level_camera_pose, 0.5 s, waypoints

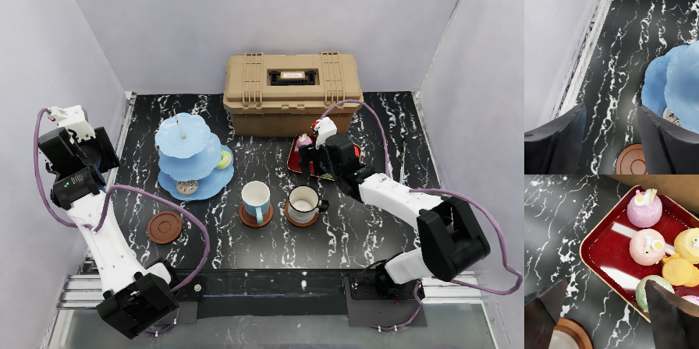R 132 824 544, -37 51 78, 91 2 42, 75. L -427 662 458, -27 48 84, 95 -1 31, 49. Camera 947, -2 86 51, 100 3 0
R533706386463551578591502542075 L393665365473548584595499531049

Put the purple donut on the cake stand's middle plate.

R549710387459554574588500548075 L393665365473548584595499531050
